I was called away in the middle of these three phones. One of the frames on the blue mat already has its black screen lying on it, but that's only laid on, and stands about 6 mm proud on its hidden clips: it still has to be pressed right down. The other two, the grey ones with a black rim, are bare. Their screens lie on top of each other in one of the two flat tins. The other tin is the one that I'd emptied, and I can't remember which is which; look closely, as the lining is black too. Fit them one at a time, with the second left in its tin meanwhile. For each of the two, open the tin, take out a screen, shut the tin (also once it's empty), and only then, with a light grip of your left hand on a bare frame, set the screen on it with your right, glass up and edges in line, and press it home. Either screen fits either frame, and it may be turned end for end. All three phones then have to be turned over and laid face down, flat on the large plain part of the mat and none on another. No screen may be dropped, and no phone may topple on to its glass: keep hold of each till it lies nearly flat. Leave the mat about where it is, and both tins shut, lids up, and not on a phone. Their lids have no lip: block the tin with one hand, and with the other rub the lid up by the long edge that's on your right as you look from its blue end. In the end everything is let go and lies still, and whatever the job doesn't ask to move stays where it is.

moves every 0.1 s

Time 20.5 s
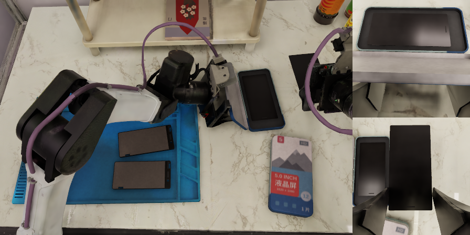C563 R571648341492557582600500509067 L527671346592536513515498401086

R500502500
R500502500
R500502500
R500502500
R500502500
R500502500
L500497501
L500494501500500498500
L500486501501501496500
L500477502501502493500
L500468503502503490500
L501463502502505488500
L499463502502505488500
L498464502501505488500
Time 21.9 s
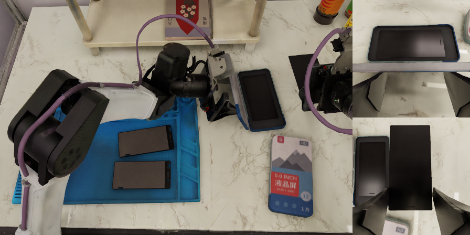C563 R571648341492558581600500509067 L528662347596527512512499401086

L499470501501504489500
L499475500501504491500
L502485499500503494500
L504492499500503496500
L511496500
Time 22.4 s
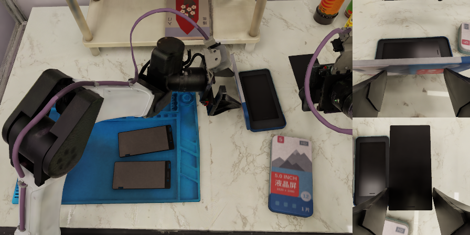C563 R571648341492558581600500509067 L529656347597520510510499401086

L518498502500502498500
L529501504500501499500
L539506505
L544521503498501503500
L543534502495500506500
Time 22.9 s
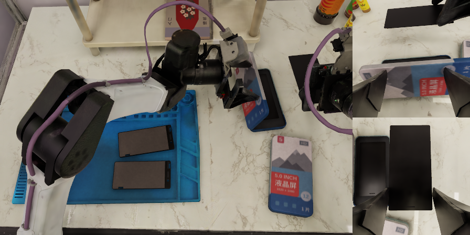C563 R571648341492558581600500509067 L538650349598515509508504400086

L536541503494499507500
L530542505494498508500
L521544504495498507500
L515545503495498507500
L508543502496498506500
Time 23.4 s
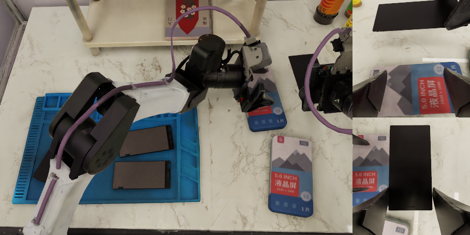C563 R571648341492558581600500509067 L549658350598520509508501400086

L505539501496499506500
L503532501497499505500
L503527501498500504500
L504523501499500503500
L504523500499500503500
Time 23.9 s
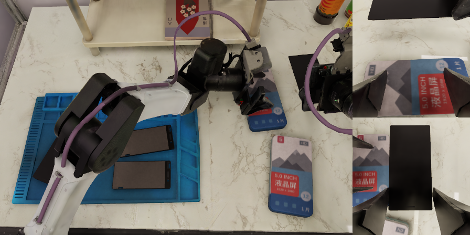C563 R571648341492558581600500509067 L549662350597523509510500400086

L503523500499500503500
L503522500499500503500
L503519500
L504517500
L501508499500501501500
L499497500502501500500
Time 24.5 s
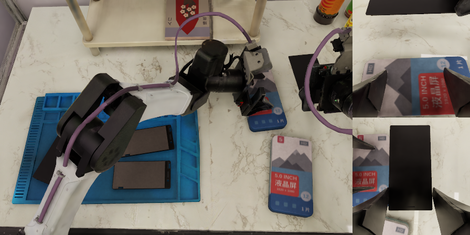C563 R571648341492558581600500509067 L550664350597524509510499401086

L483492498
L467487496
R496501500499498499490 L445483496502500502500
R493502500499495499490 L432472501504499503500
R483505499497488498490 L421468507506497508495
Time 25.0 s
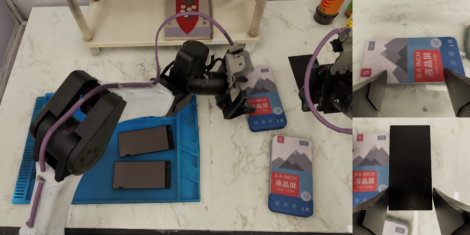C563 R571648341492558581600500510067 L538663348596528510511498401086

R475506498496481496490 L416473504505497513495
R460508496494471495490 L414485490502498517495
R449508494493463495490 L411497477498499520500
R442508490493456495490 L410507462495501521500
R438509485493452496490 L410511454493501522500
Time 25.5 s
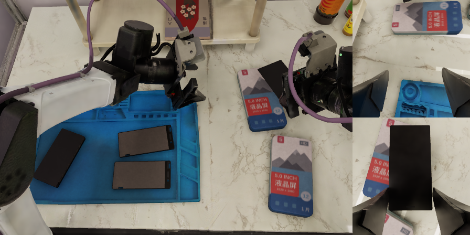C563 R560652341473564572592496538067 L506650349589541520519507402081

R436509478494450498490 L414513445491503521500
R434508474495449499490 L418513438490503519500
R434505469496448502490 L426516434489504517500
R435503466497448505490 L433518431488504516500
R438500462498449508490 L451527439490505513500
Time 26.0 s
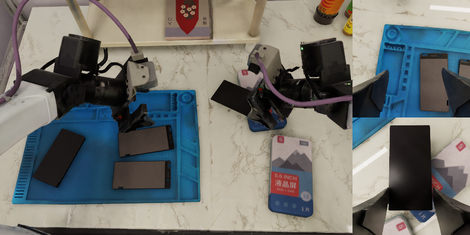C563 R535656335438568539551497586067 L475648330578560518518507402081

R440498459499451510490 L465535447492505510500
R447495460499456511490 L483542463494504506500
R454493462498462512490 L494543479496502504500
R467492469498471511490 L500535492
R476492473497479509490 L502529500501501500500
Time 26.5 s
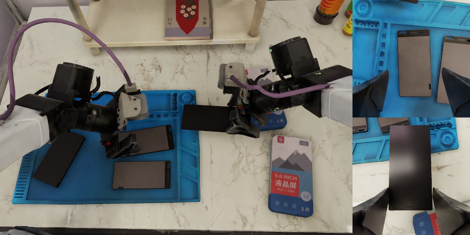C563 R520656326422562509510498599067 L469659320574565515515505401081

R484493478496486507490 L502526500
R488494482496490505490 L502525497
R491495486496493504490 L501520496
R493496487495495504490 L501517495
R493496487495495504490 L500515493497501500500
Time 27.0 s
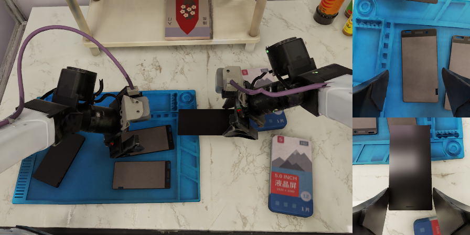C563 R518655324420560504503498600067 L470663322575564517515508401081

R493496487495495504490 L500515491496501501500
R494497489496496503490 L500515490495501501500
R496498492497497502490 L500514490495501501500
R499499495 L500514490495501501500
L499514490495501501500
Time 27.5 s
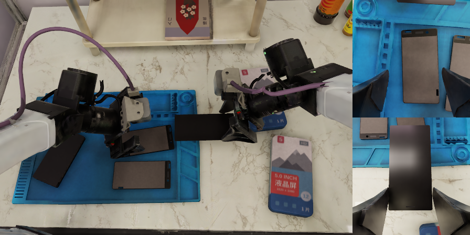C563 R516654321418557498499502600067 L470664322575565516515507401081

L499512491495501501500
L500508494497501500500
R501500502 L500503496
R501500502 L500501497
L501499499
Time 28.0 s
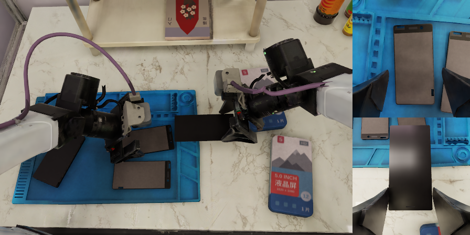C563 R516654321418557498499502600067 L469667320574566514515504401081

L501498500
L501498500
L501498500
L501498500
L501498500
L501498500
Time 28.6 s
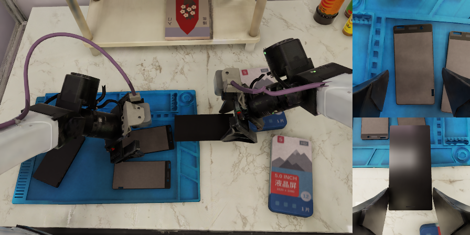C563 R516654321418557498499502600067 L469667320574566514515504401081

L501498500
hold
L501497503501500499500
L501496507503499499500
L501498508
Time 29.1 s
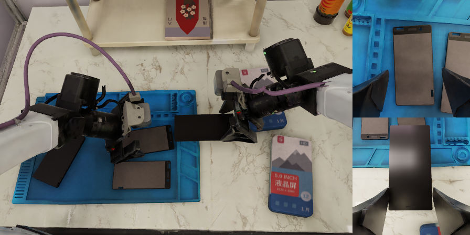C563 R516654321418557498499502600067 L470667320575565514514504401081

L501500509
L501503507501499500500
L500505505499499501500
L500505504
L499502504
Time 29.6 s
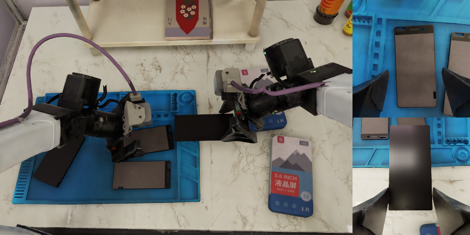C563 R516654321418557498499502600067 L470668321575565513514504401081

L500500505
L500499505
L500499505
L500499505
L500499505
L500498505
L500497505
L500497505
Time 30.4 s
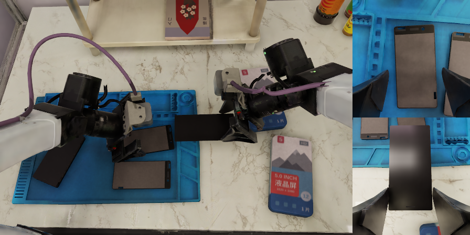C563 R516654321418557498499502600067 L470668321575565513514504401081

L500498504
L499499502
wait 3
L499502501
L499503500499499500500
L499507499498499501500
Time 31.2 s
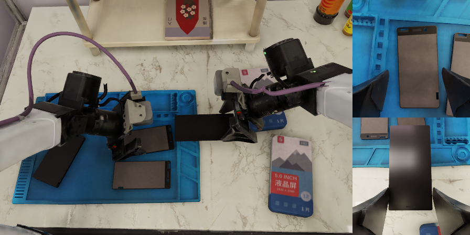C563 R516654321418557498499502600067 L470668322574565514514505401081

L498510498496499501500
L498513497495499501500
L498513496495499501500
L498509497496499501500
L498507497497499501500
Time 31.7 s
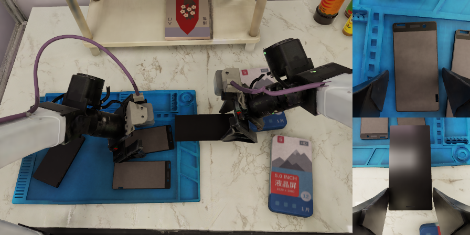C563 R516654321418557498499502600067 L470671321574567511514501401081

L498504498
L499504498
L499503498
L499502498
L499502498
L499502498
L499502498
L499502498
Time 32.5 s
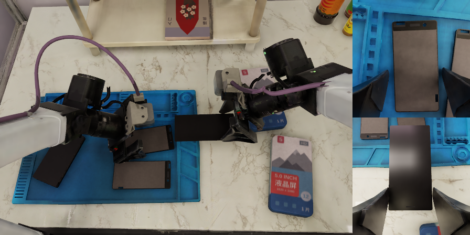C563 R516654321418557498499502600067 L470672321573567511515500401081

L499502498
L499502498
L499502498
L499501499
L499501498
L499501498
L500501498
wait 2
L499501499499500500495
L499501498499500500495
L500501499499500500495
L500501498500501500495
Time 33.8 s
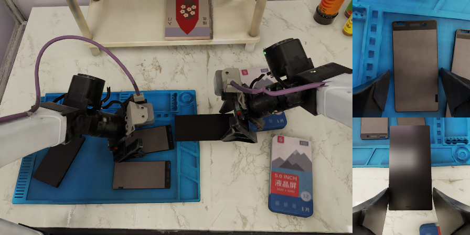C563 R516654321418557498499502600067 L470672321573567511515500401076

L500501498500501500495
L500501499500500500495
L500501498499500500495
L500501498499500500495
L500501499500500500495
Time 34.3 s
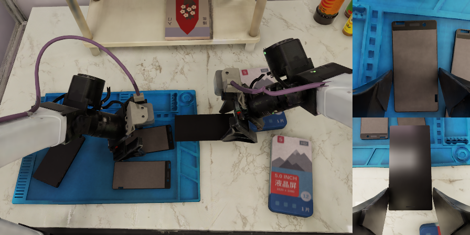C563 R516654321418557498499502600067 L470672321573567511515500401070

L500501499500500500495
L500501499500500500495
L499501499500500500508
hold
hold
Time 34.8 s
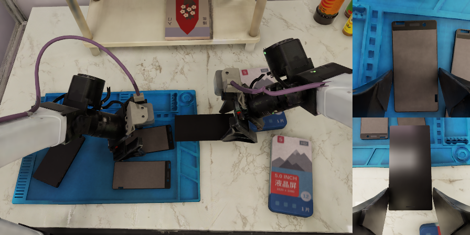C563 R516654321418557498499502600067 L470672321573567511515500401069

hold
L500499499
L500496500501500499500
L501494501502503499500
L501491502503506499500
L501492503502510499500
L502492504502514499500
L502493506501514499500
L502493506502512499500
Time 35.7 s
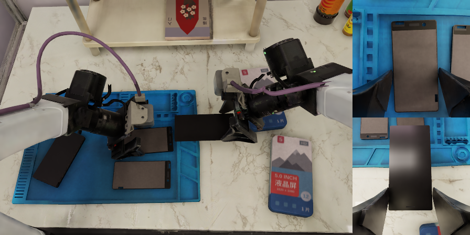C563 R516654321418557498499502600067 L470672321573568504506499400070

L502493504502509498500
L502492503502506498500
L502492504502505498500
L502492505502503498500
L502493505501503498500
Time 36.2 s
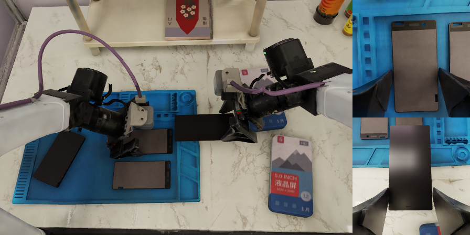C563 R516654321418557498499502600067 L470672320573568500500500400070

L502493506
L503494505
L503497503501500498500
L502501500499500499500
L502503500
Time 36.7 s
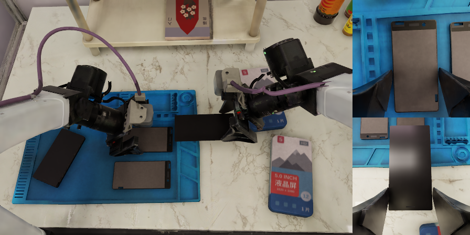C563 R516654321418557498499502600067 L470672321574567499499500400070

L502503500499500500516
L502501501500500500516
L502499501500500499513
L502499502
L502499501
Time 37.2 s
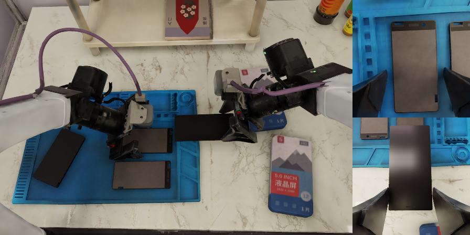C563 R516654321418557498499502600067 L470672321574567498498498400085

L501499501
L501500501
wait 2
L501498502
L501496502502499500500
R497501499 L501490504504499499500
R494501499500501500490 L501485505506499499500
R487503498500502500490 L494480506507499497500
R481506496500504500490 L487476506508499494500
R473510493500505500490 L479477505506500492500
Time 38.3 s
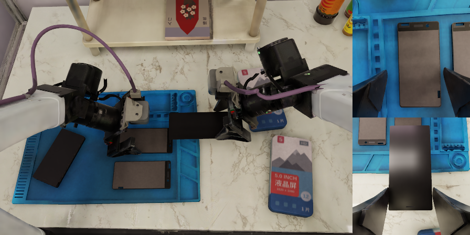C563 R512653322417556500499499600067 L468669323576565502500503400085

R469514491500507500490 L473482501504501491500
R468514492500508500490 L475488496502503492500
R467513495500509500490 L478491494501504492500
R470512499500509500490 L487497493501504494500
R474514501500508500490 L492504492499504495500
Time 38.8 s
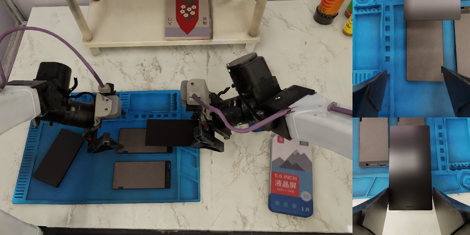C563 R498656318417556504503498600067 L458665325582558505501506400085

R480517502498506499490 L498508491499503497500
R484517502498505499490 L500509492499503498500
R489514502498503498490 L501507494
R490509503 L500507493
R492503504 L500506493
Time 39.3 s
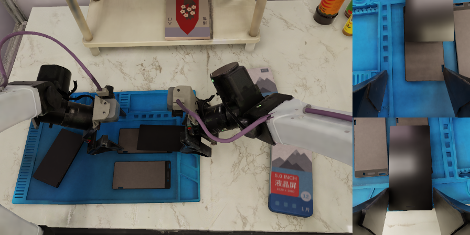C563 R493662318418558504506502600067 L458667325583556503499507400085

R492499506 L500505493
R494498505 L500504492
R495498504 L500504493
R496498504 L500504493
R497498503 L500504493
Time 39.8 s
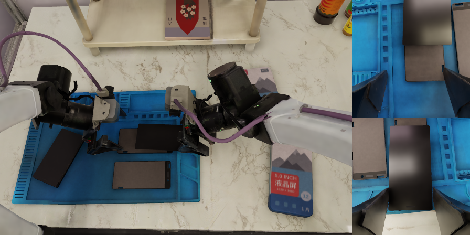C563 R492662318418557504506501600067 L458667325583556503498507400085

R497498503 L500504493
R497498503 L499504494
R498499502 L499502497
R499499502
hold
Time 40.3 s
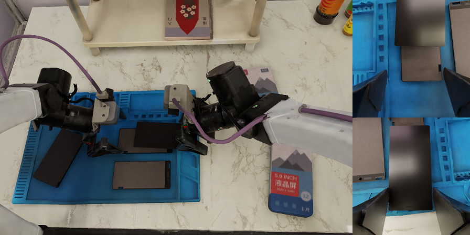C563 R491662319418557506507500600067 L458668323583556502498506400085

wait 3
R499501500 L498503497499499500500
R498502500 L496505495498499500500
R495505501499499500490 L497505495
R493506501 L498502499
R490508501500498501490
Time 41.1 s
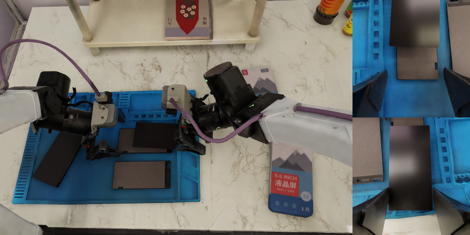C563 R490664320418557505507501600067 L457669322583556502499504400085

R489508501500498501490
R489508501500497501490
R489507502
R491504502 L500501500
R493502500 L500502500499500500500
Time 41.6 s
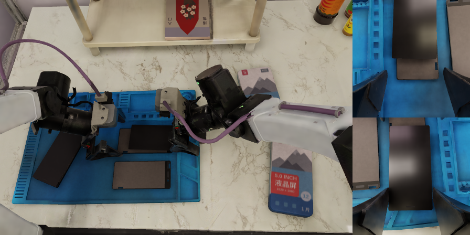C563 R487668321418558503505501600067 L457670322583556501499504400085

R496500499 L500505498498500500500
R497498499 L500508497496500500500
R498498499 L500507498497500500500
R499499499 L500506498497500500500
L500503499
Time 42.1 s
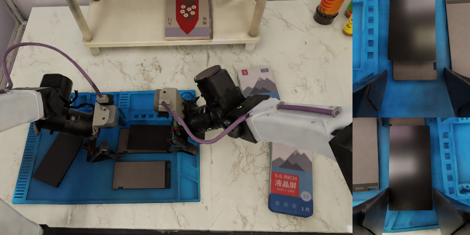C563 R486668321418557503505501600067 L457672321583556499499500400085

hold
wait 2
R498499499
R497499499
R493500500500498501490
R491501501
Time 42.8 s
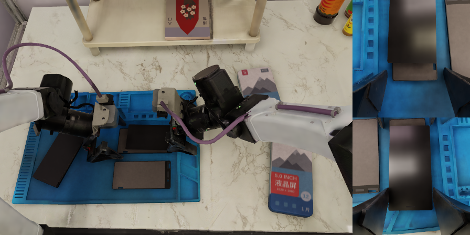C563 R485667321418557503504500600067 L457672321583555499499500400085

R488502501500497501490
R487502501
R487500501500497501490
R488500500500497501490
R491500500
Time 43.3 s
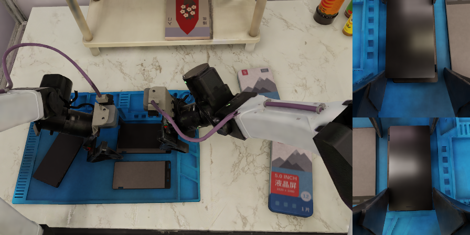C563 R480668322417556502502499600067 L457672321584555499500500400085

R494502498
R497502498
R499502498
hold
R501501499
R501501499
R501501499
R501501499
R501501499
R501501499
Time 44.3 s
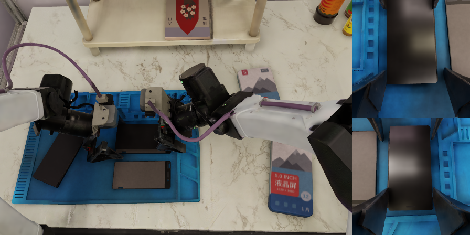C563 R478668322417556500500499600067 L457672321584555499500499400085

R501501499
R501501499
R502501499
R502501499
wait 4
L499501500500500501495
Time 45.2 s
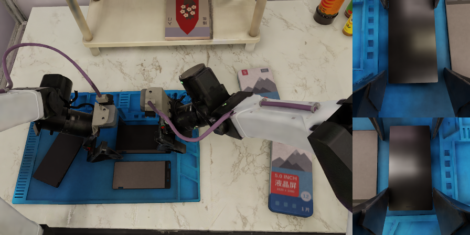C563 R478668321417556500500500600067 L457672321584555499500499400085

R500501499 L499500500500500501495
L499501500500500501495
L500501500500500500495
L500500500500500500495
L500500500500500500495
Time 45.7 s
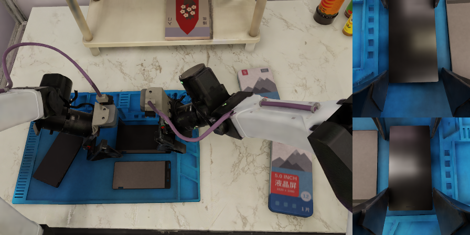C563 R478668321417556500500500600067 L457672321583555499499499400078

L500500500500500500495
L500500500500500500495
L500500500500500500495
L500500500500500500495
L500500500500500500495
